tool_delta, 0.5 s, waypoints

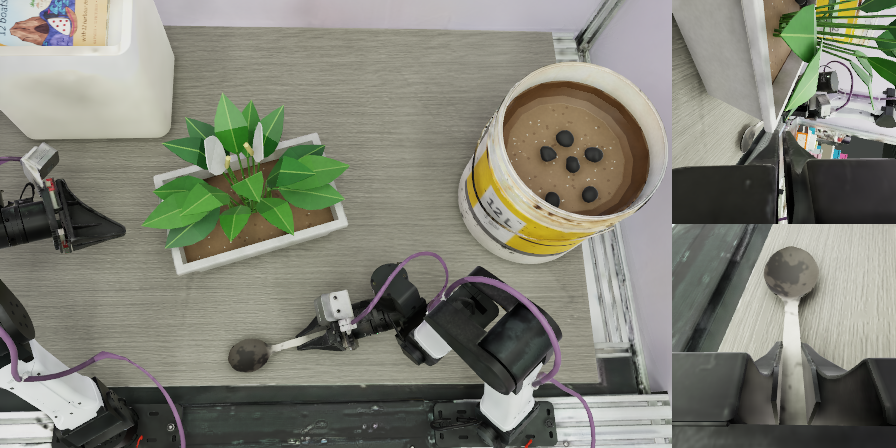R -11 1029 132, -95 20 -25, -25 6 97, 15. L -302 902 288, 89 29 35, 30 -95 4, 0. Camera 1054, 4 95 31, 100 -4 0

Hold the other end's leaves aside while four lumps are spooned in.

R673470377445474518485 L500500500
